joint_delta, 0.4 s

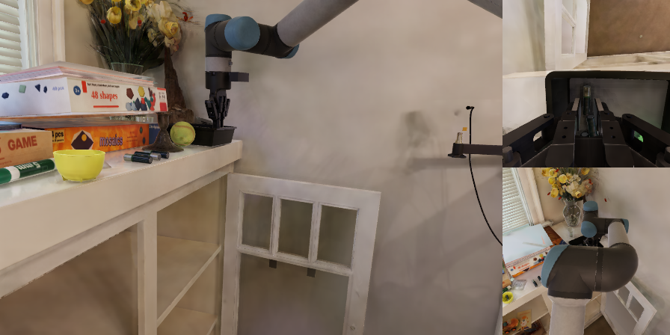R joints -238 -35 55 -112 -94 141, 542 -640 51, -3 -9 -100, 32 94 -9, 17. Camera 458 325 103, -2 -98 -18, -100 1 6

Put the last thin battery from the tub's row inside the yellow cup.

R498511504490504498500
